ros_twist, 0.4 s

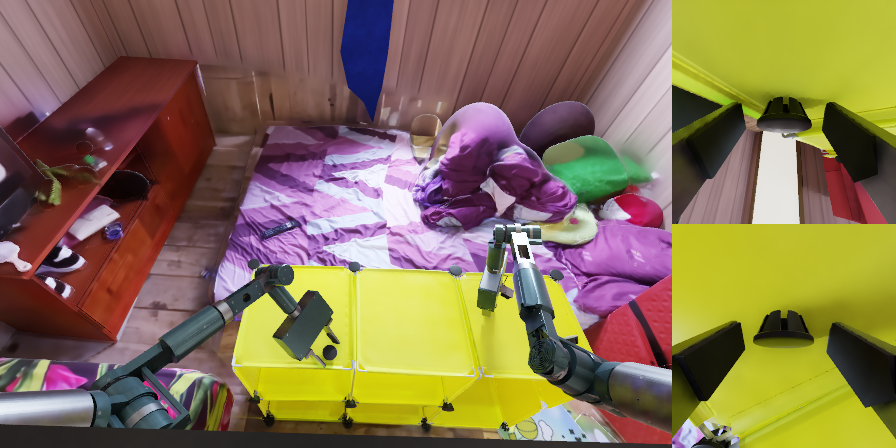R 560 -456 21, -13 -24 -96, -88 48 0, 64. L 412 15 9, -31 -53 -79, 86 -50 -1, 63. Base. Camera 108 -1 878, 66 0 -75, 2 -100 2

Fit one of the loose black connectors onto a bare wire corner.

right_twist: {linear: {x: 0.001, y: 0.000, z: 0.000}, angular: {x: 0.00, y: 0.00, z: 0.00}}
right_gripper: {position: 0.054}
left_twist: {linear: {x: -0.002, y: 0.006, z: -0.005}, angular: {x: 0.00, y: 0.02, z: 0.00}}
left_gripper: {position: 0.048}
cmd_vel: {linear: {x: 0.000, y: 0.000}, angular: {z: 0.000}}
